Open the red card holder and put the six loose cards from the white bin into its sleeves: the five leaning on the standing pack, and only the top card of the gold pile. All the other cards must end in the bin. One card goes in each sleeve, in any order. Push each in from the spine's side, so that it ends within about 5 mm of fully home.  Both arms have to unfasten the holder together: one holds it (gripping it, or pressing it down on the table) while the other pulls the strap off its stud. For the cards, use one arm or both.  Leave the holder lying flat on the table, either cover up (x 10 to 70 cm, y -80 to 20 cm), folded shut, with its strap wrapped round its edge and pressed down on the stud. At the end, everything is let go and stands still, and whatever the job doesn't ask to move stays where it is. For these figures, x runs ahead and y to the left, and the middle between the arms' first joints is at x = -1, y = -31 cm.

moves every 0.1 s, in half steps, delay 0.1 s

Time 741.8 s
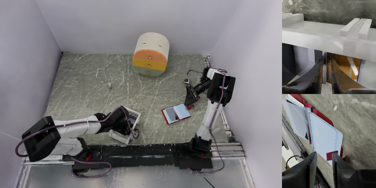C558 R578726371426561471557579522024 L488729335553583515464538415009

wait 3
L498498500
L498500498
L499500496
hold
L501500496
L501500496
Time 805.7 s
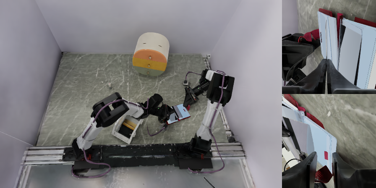C558 R576730371426561472557579521024 L562726357590542492457589485000

L517502510503500490500
L513502510501500492500
L513500508501500492500
L515500508501500494500
L513500508
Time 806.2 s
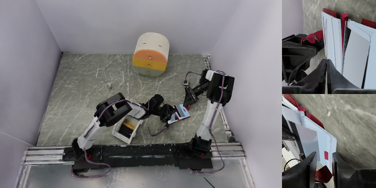C558 R576730371426561472557579521024 L565727359592538493461591487000

L509498505
L504498503
hold
hold
hold
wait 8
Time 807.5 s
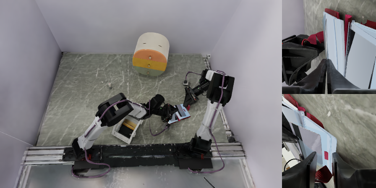C558 R576730371426561472557579521024 L566727360593537493463592487000

L500498502
L499498506
L499494504500500498514
L501490504500500500509
L503484507500500498514
L511462506505502493505
L513454506507504491513
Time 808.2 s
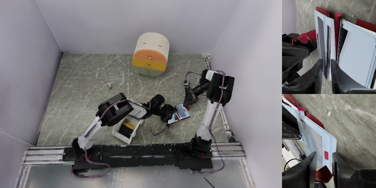C558 R576730371426561472557579521024 L566730360591540493459590483014

L512454504507504493509
L512458504504504499507
L510464503503502507500
L512466504500502512500
L510468503500502514500
